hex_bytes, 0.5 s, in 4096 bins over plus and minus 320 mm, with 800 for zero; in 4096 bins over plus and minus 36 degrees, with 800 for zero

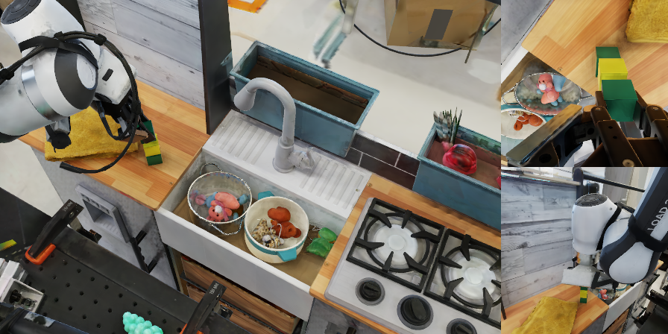R -197 857 647, 35 93 8, -25 1 97, 29. Camera 949, 0 83 55, 100 0 0

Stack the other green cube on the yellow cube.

8017FC7FE8088007FFFED
